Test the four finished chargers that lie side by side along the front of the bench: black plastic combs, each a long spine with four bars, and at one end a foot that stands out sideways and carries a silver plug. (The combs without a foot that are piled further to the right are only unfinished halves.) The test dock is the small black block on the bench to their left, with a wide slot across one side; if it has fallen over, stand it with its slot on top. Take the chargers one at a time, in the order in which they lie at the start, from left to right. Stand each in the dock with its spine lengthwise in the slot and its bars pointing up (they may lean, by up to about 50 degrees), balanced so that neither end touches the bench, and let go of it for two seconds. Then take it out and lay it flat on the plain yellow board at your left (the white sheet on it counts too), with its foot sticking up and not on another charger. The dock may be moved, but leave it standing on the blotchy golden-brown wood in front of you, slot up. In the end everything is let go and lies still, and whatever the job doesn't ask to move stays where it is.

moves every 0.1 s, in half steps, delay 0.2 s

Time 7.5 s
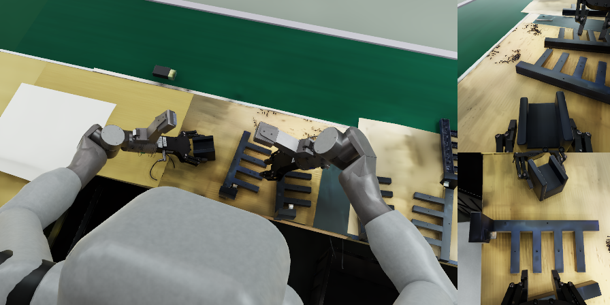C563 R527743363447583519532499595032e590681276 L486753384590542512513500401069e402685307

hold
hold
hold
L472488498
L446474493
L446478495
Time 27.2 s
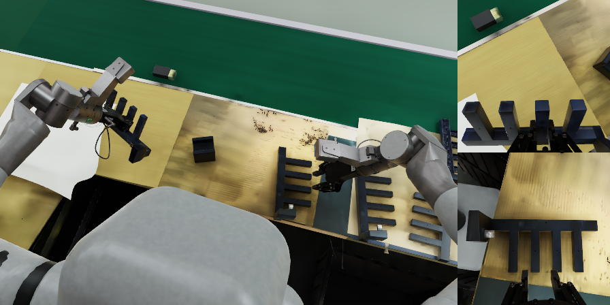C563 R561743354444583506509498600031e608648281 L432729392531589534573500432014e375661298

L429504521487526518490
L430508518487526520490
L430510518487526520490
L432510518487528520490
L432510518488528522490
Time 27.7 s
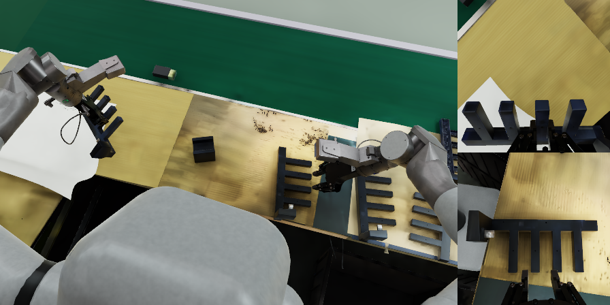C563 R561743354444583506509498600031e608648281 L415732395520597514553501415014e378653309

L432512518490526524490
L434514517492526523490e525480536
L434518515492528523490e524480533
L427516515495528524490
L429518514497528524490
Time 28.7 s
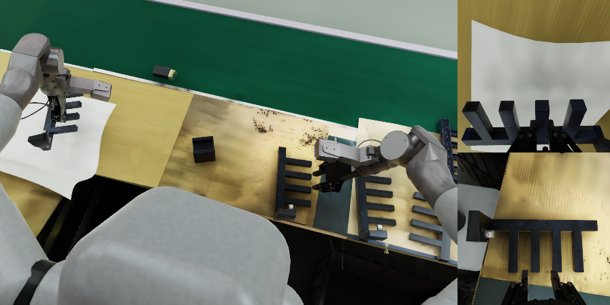C563 R561743354444583506509498600031e608648281 L382742402480598499503500400014e390651323

L474502503500508508490
L475502507502508508490
L476506505500508508490
L480506502500506506490
L484506501501506504490
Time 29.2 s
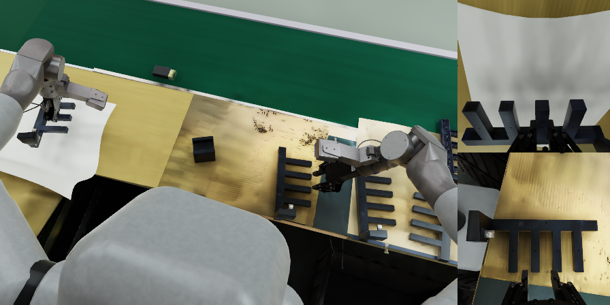C563 R561743354444583506509498600031e608648281 L375744403471596502493500400014e391650324

L484504501501506504490
L482504501499506504490
L484506501499506504490
L487504500e501488504
L491502498e499488502
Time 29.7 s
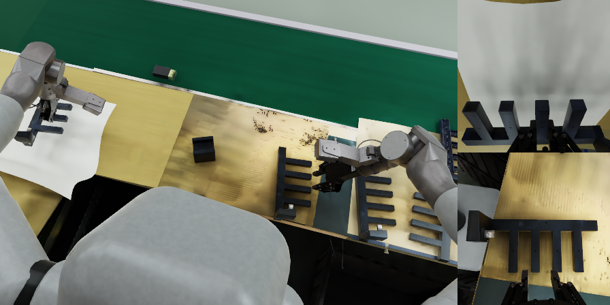C563 R561743354444583506509498600031e608648281 L372745404467594504487500401014e391650324

L490494503
L494496502
hold
hold
hold
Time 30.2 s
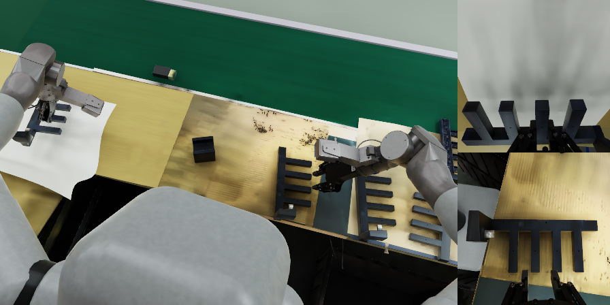C563 R561743354444583506509498600031e608648281 L371746404466594504486500401014e392649325

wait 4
L487506506502506506490
L474510512503512512490
R481524499 L469530509504512513490
R464548498498502499500 L471548508503510512490
R469538494 L483536499500506506490
R474536495 L493528496
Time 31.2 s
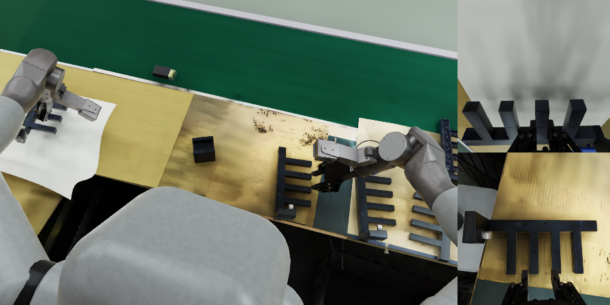C563 R559746354444583507510498599031e607649281 L366749407461591510479502402014e392651325

R471544502 L498530499
R466544497 L499524498498500501519
R474534497 L499510496498500501519
R487518500498498501476 L498502499501498502515
R495508497498498501476
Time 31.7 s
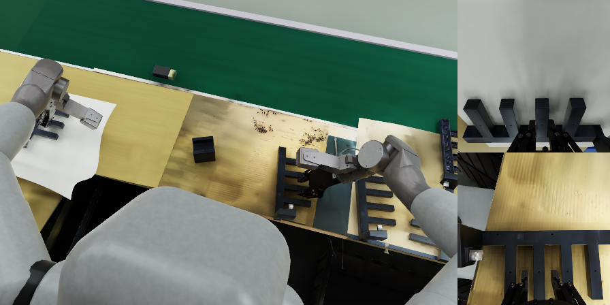C563 R552756354445583506510499599031e602654285 L365755407459591511477501403023e396655327

R498502501500500500485 L501504498
R498502501500500500493 L501502498
R498500499500500500493
R498500499500500500493
L508472498
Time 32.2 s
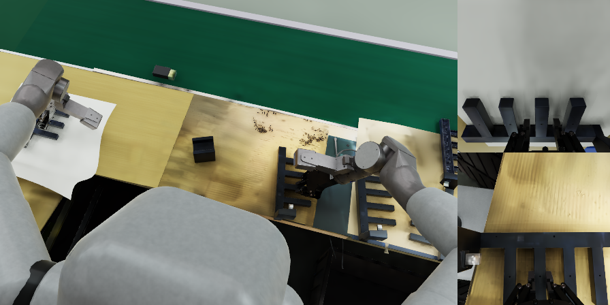C563 R551757354444583505510500600014e601655286 L364756407459590511477501403031e396655327

L515442496
L515448502
R500468500 L526456497500490487500
R500434500 L540454488496478478500
R489418512502490491490 L542458494498474473500
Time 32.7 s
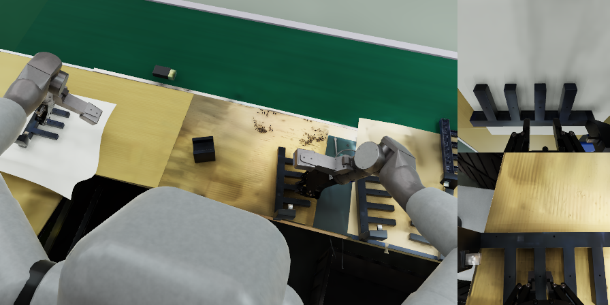C563 R551757353444583505510501600014e601654286 L367748405460591509479501402031e391650325

R476422519503480482490e499466517 L541472496501476475500
R474446518502482487490e492480517 L520486496500484485500
R466460520502480487490 L522486496501482483500
R467472516502474477490 L533484490502474477500
R455468524505470476490 L536480489503472474500
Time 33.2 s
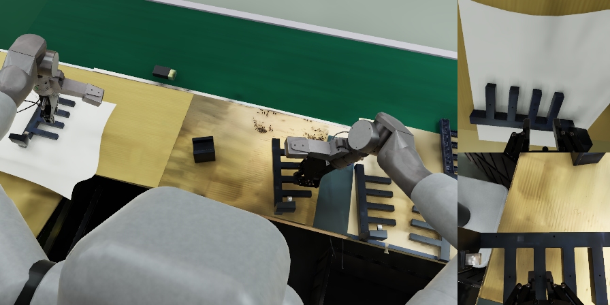C563 R548743355453588499499501600014e602647288 L376741403477597501498501400031e389647324

R457470523507470475490 L539482491505472474500e482480487
R458470521507470475490 L538482489505472474500e476480482
R456470521507470475490 L528480490505474476500
R456472521509470474490 L535482490507474475500
R458472521511470474490 L536482487509472474500
